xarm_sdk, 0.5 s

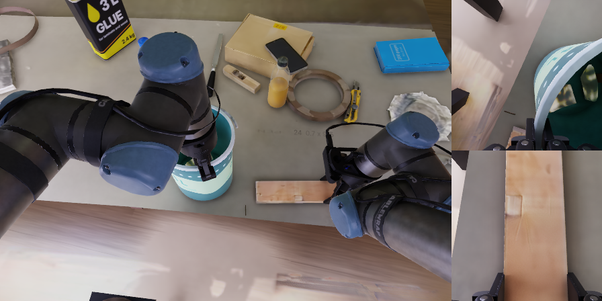R 388 -200 19, -3 29 -96, 100 8 -1, 60. L 342 109 212, 0 0 -100, 91 42 0, 9. Camera 86 7 759, 48 10 -87, 10 -99 -5
right.set_servo_cartesian([388.5, -200.3, 19.4, -179.7, -17.2, 94.7])
right.set_gripper_position(581)
left.set_servo_cartesian([341.8, 109.4, 212.2, 180.0, 0.0, 114.8])
left.set_gripper_position(89)

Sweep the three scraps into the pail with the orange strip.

right.set_servo_cartesian([388.3, -199.9, 40.4, -179.6, -17.2, 94.7])
right.set_gripper_position(846)
left.set_servo_cartesian([341.8, 109.4, 233.2, 179.9, -0.1, 114.9])
left.set_gripper_position(812)
